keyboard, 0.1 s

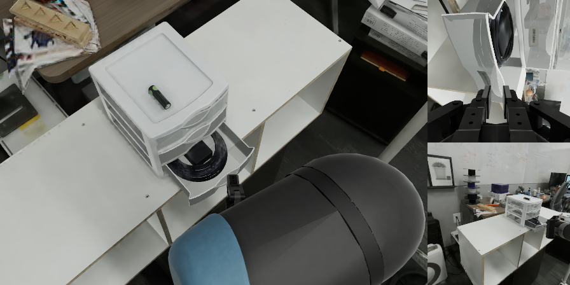R 43 730 275, -4 34 94, -1 -94 34, 14. Camera 785, 1 89 45, 100 -1 0

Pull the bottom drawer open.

> x11
